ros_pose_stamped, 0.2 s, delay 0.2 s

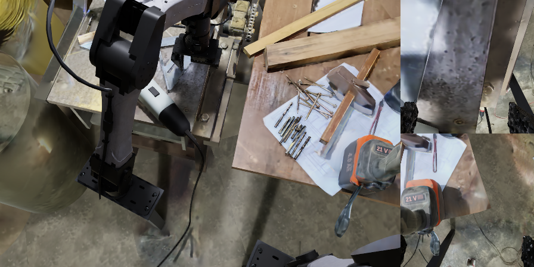R 273 -394 302, 44 2 -90, -1 -100 -2, 94. L 361 203 47, -14 -2 -99, 27 -96 -1, 76. Camera -70 -31 801, 33 17 -93, 46 -89 0
right_pose: {position: {x: 0.2731, y: -0.3944, z: 0.3021}, orientation: {x: -0.974, y: 0.007, z: -0.227, w: 0.010}}
right_gripper: {position: 0.0940}
left_pose: {position: {x: 0.3613, y: 0.2030, z: 0.0473}, orientation: {x: 0.988, y: 0.137, z: -0.069, w: 0.002}}
left_gripper: {position: 0.0757}

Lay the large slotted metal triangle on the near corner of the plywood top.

right_pose: {position: {x: 0.2729, y: -0.3942, z: 0.3023}, orientation: {x: -0.974, y: 0.007, z: -0.227, w: 0.010}}
left_pose: {position: {x: 0.3557, y: 0.2456, z: 0.0603}, orientation: {x: 0.986, y: 0.154, z: -0.069, w: 0.005}}
left_gripper: {position: 0.0827}
